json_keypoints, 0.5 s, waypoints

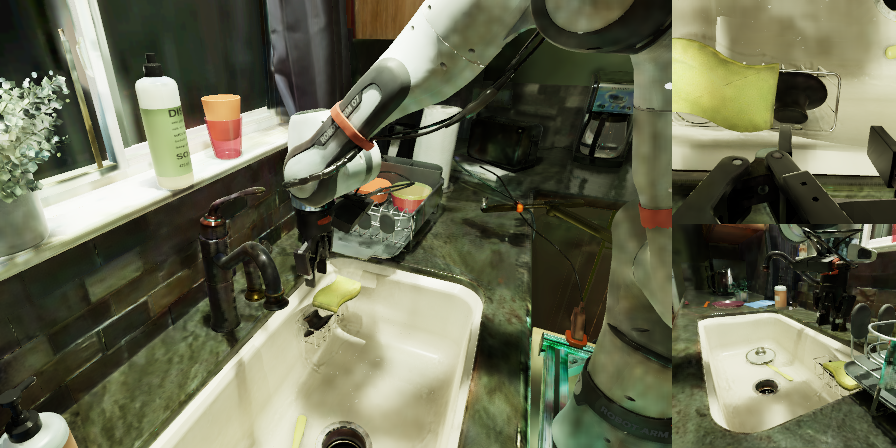R 549 -62 49, -2 1 -100, -9 100 1, 53. Camera 180 533 521, 42 -79 -45, -88 -47 0
{"arm": {"points": [550.4, -62.7, 168.8, 551.8, -98.2, 48.4, 545.3, -25.1, 49.2]}}

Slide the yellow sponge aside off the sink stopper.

{"arm": {"points": [554.5, -52.0, 156.4, 556.7, -88.3, 36.3, 552.3, -15.4, 36.4]}}
